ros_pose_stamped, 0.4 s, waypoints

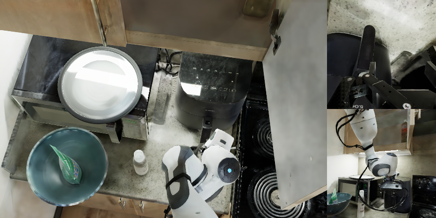R 594 -101 188, 46 21 -86, -39 92 2, 79. Camera 162 -20 1532, 38 3 -92, 9 -100 0
pose: {position: {x: 0.5936, y: -0.1011, z: 0.1883}, orientation: {x: -0.188, y: 0.946, z: 0.062, w: 0.257}}
gripper: {position: 0.0786}

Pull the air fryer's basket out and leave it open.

pose: {position: {x: 0.6383, y: -0.1315, z: 0.1921}, orientation: {x: -0.012, y: 0.975, z: 0.007, w: 0.223}}
gripper: {position: 0.0789}
